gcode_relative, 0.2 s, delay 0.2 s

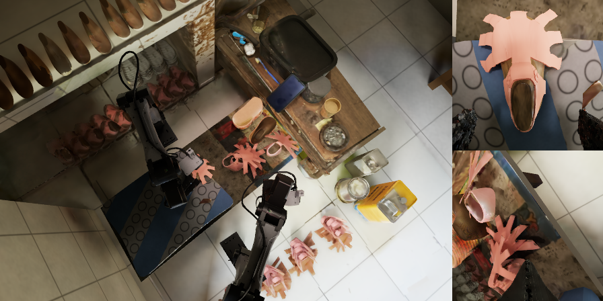R 232 -155 162, 35 32 -88, -51 -72 -47, 0. L -12 39 174, 23 0 -97, 23 -97 6, 86. Camera 16 -180 1311, 13 19 -97, 84 -54 0

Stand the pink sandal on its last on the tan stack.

T2 G91 G1 X3.1 Y2.2 Z-18.6 A-1.0 B-0.2 C0.4 S86.4
